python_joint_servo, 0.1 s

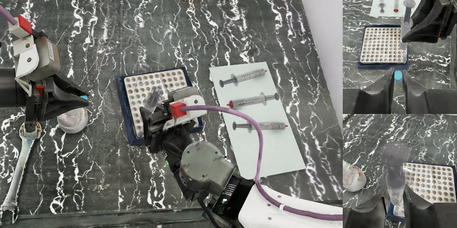R joints 59 81 27 47 32 8, 275 -18 164, 89 44 -11, 44 -90 -7, 21. L joints -15 64 46 -12 55 25, 257 100 230, 27 -92 -28, -96 -28 -1, 14. Camera 23 15 703, 41 -13 -90, 1 -99 14
right.servo_j([1.026, 1.421, 0.476, 0.818, 0.558, 0.138])
right.gripper.move(0.021)
left.servo_j([-0.268, 1.116, 0.809, -0.206, 0.963, 0.440])
left.gripper.move(0.014)

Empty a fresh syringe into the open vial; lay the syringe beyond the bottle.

right.servo_j([1.032, 1.442, 0.478, 0.787, 0.563, 0.136])
right.gripper.move(0.000)
left.gripper.move(0.000)
